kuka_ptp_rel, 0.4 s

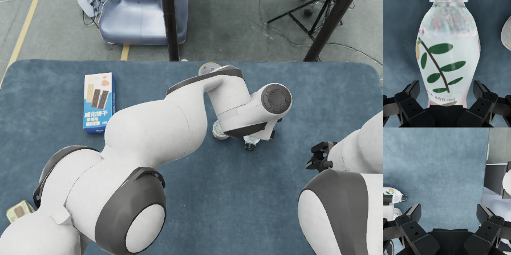R joints 0 -40 -1 -153 0 112 45, 327 -255 296, -2 1 -100, -100 1 2, 85. L joints -15 55 -28 -84 54 145 78, 628 -212 31, 34 -9 -94, 24 97 0, 85. Camera 215 -7 867, 40 2 -92, 2 -100 -1

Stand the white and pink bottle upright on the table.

L: PTP_REL {A1 -0.02, A2 0.02, A3 0.00, A4 0.08, A5 -0.06, A6 -0.05, A7 0.07}
L: GRIP(84.7)
